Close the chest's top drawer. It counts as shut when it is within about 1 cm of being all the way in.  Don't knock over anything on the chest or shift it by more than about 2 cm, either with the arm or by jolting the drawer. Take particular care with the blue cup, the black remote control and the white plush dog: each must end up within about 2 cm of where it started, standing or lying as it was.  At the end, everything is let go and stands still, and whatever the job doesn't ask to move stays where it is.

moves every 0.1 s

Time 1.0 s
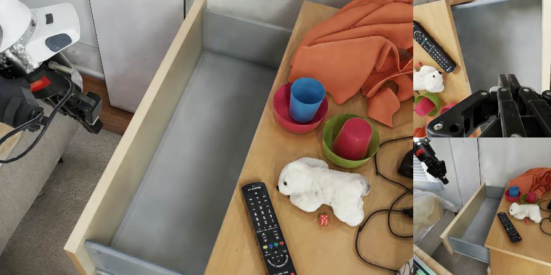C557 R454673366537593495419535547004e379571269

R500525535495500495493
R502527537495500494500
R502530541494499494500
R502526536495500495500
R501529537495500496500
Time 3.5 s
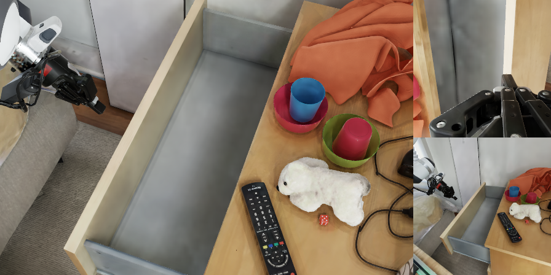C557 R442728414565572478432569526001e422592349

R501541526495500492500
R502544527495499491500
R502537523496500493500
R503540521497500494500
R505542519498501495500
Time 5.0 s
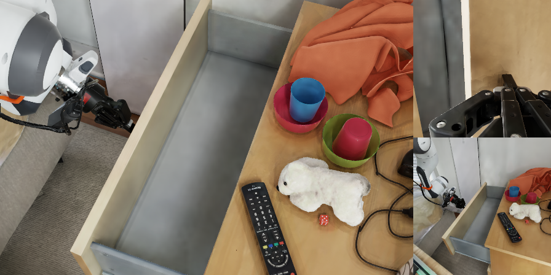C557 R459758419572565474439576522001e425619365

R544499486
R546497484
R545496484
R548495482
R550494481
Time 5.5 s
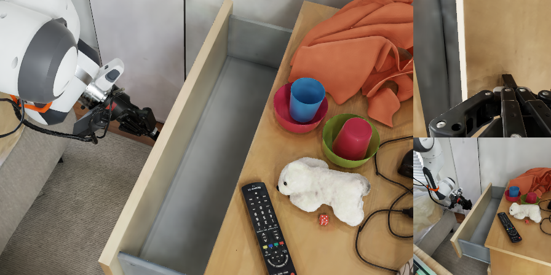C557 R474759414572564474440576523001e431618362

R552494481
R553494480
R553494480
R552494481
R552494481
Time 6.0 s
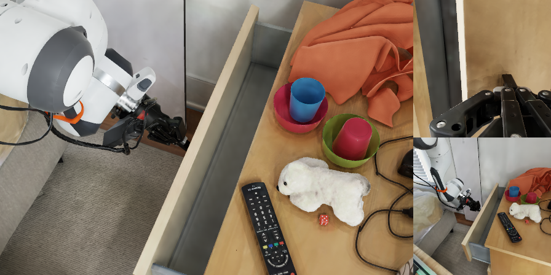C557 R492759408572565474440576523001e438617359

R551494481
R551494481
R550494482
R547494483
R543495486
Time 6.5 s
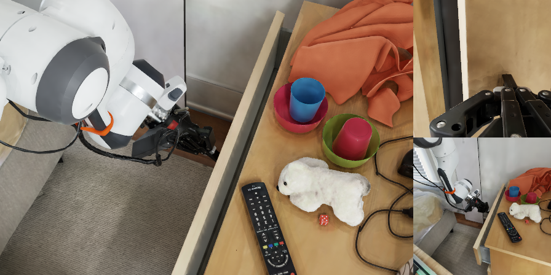C557 R508758401572565474439576522001e443617355

R533495491
R528496495
R524497497
R521497499
R521498500
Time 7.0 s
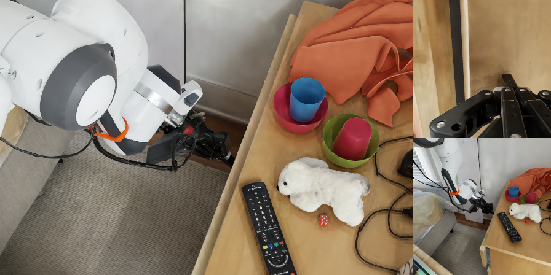C557 R516758398572565474439576522001e446617353

R520498500
R518498500
R519498500
R519498500
R520498500
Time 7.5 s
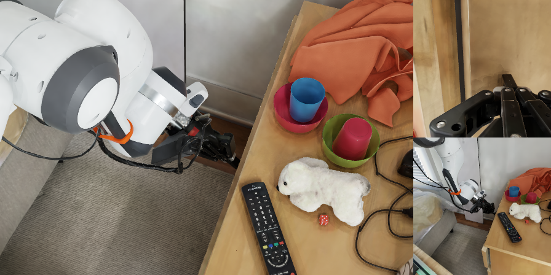C557 R518758397572565474439576522001e447617353

R520498500
R518499501
R515499502
R513499503
R511500503
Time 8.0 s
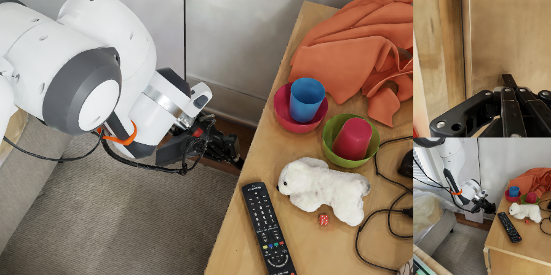C557 R520757396572565474439576522001e448617352

R511500503
R510500503
R509501502
R506502501
R502502501
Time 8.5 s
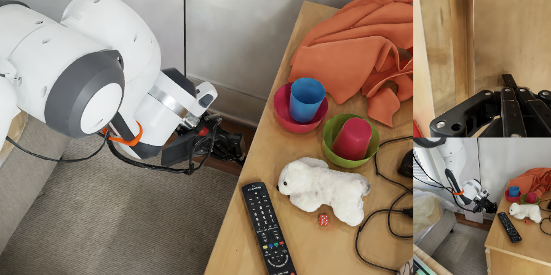C557 R523757396572565475439576521001e449617352

R499503501
R498502501
R498502501
R498501500
R498501500
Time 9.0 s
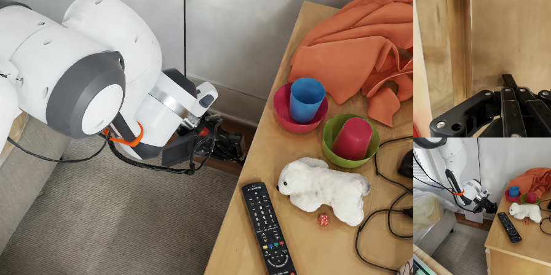C557 R524757397572565475439576521001e449618352

R498500500
R498500500
R498499500
R498499500
R498499500
R487494504500501499540
R477489508500501499540
R463475512500501499540
R451461513500502499540
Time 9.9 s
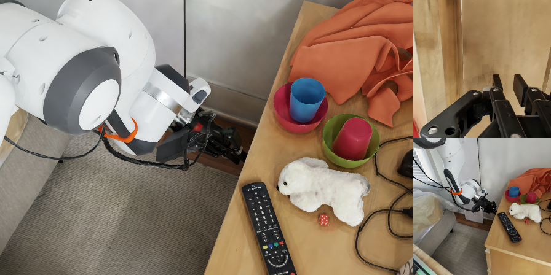C557 R519757401573565477438576520027e446616353

R446444511499503499540
R445432507499503500540
R453430500499503500540
R462432494498502500539
R475451486498502501530
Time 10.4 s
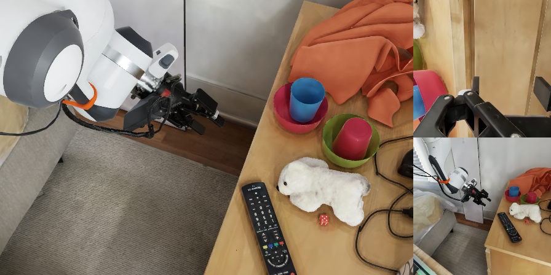C557 R503737410573564478439577521073e437604351

R484470482498502501521
R489485481498503501512
R491493482498503501500
R492495484498503501500
R493494485498503501500
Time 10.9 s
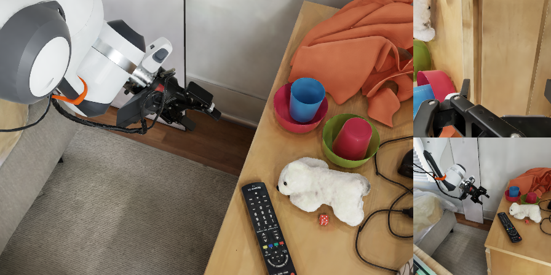C557 R501733407573564477439577521088e435599349

R494493488
R496493493
R497495497
R499497499
hold
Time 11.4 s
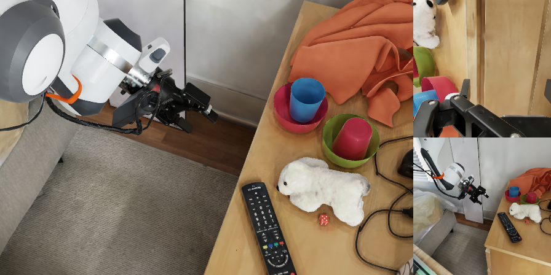C557 R500731405572564475439577521088e434597348

R501502500
R501503501
R501502501
R500502502
R500502502
R500502502
R501502502
R501502501
R501502501
R501502501
R501502501
R501502501
R501502502
R501501502
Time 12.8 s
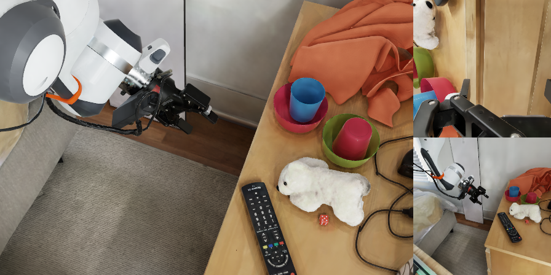C557 R500732404572564475439576521088e435597348

R502501502
R502500502
R501500502
hold
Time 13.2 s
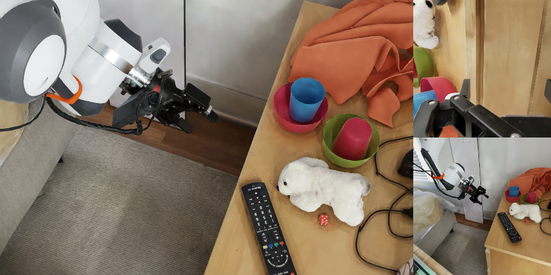C557 R500732405572564475439576521088e435597348

done
